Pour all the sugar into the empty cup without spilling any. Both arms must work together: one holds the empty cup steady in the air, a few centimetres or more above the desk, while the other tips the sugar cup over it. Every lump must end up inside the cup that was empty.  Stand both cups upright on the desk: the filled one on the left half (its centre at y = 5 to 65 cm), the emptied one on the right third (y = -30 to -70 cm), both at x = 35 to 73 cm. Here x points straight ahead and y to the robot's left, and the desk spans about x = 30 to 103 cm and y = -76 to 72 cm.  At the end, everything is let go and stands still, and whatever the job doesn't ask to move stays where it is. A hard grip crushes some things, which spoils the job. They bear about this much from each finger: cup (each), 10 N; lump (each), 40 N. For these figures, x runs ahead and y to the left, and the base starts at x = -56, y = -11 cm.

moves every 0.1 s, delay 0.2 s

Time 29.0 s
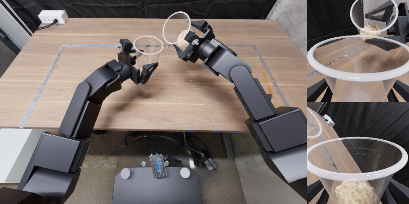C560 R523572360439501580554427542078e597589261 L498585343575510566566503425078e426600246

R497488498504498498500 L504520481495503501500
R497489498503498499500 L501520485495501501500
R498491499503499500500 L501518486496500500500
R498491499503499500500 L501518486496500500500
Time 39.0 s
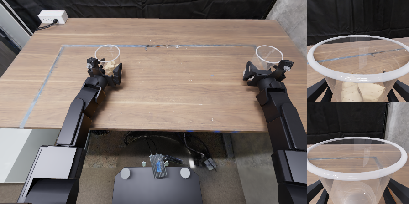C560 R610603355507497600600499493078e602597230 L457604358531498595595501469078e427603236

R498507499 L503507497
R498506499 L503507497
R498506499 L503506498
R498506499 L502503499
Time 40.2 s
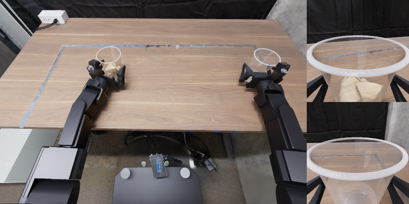C560 R610605355507499600600500493099e601597230 L458606357531499595595500469099e427603235

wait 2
R500498489 L496498491
R499497479 L492498481
R497496467 L488498468
R498491462 L483492464
R498488470 L483488471
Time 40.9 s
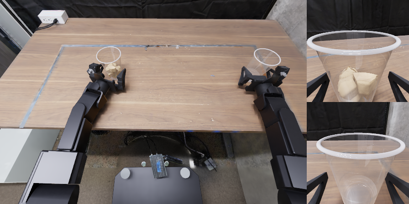C560 R608607348506501600600499494099e601597224 L458608351532500595595499468100e427603230

R498487474 L486486476
R498488478 L489486479
R499489478 L488488480
R499492482 L490490483
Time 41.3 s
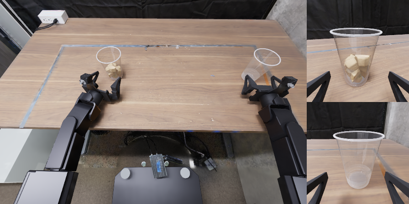C560 R608606339506501600600499494099e601597214 L454607341531500595595499469100e424603220

R499491487 L491490488
R499492489 L492490491
R499492490 L492490492
R500493490 L493491491
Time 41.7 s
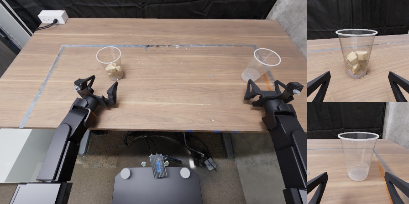C560 R607605333506500600600499494099e601596208 L452606336531500595595499469100e422602214

R500493491 L493491491
R500493491 L493492491
R499494491 L493491492
R500494493 L494492495
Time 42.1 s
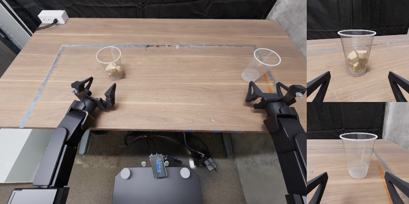C560 R607604330506500600600499494099e601596205 L451605333531500595595499469100e422601211

R500495496 L495492498
R500494498 L496493499
R500495498 L496493499
R500495498 L497495499
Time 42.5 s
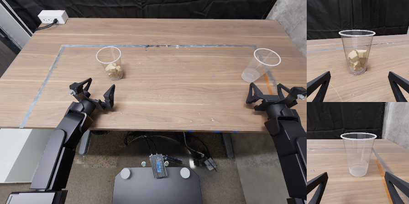C560 R607604328506500600600499494099e601596203 L450605331531500595595499469100e421601210

R500495498 L498498499
R501496499
R501498499
hold
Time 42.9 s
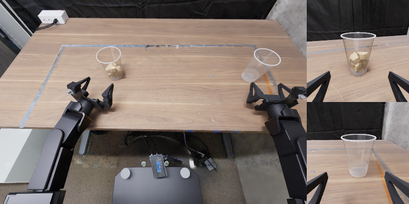C560 R607603328506500600600499494099e600596203 L449603331531499595595500469100e420601209

hold
hold
hold
hold
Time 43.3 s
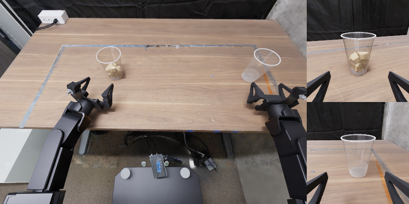C560 R607603328506499600600499494099e600596203 L449603331531499595595500469100e420601209

hold
hold
hold
hold
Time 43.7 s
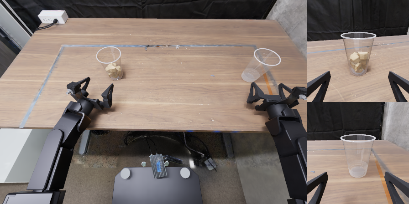C560 R607602328506499600600499494099e600596203 L449603331531499595595500469100e420601209

hold
hold
hold
hold
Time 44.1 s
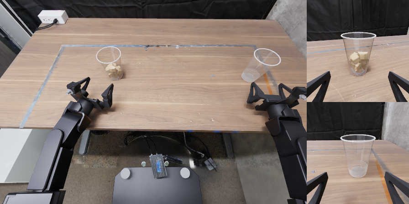C560 R607602328506499600600499494099e600596203 L449603331531499595595500469100e420601209

done
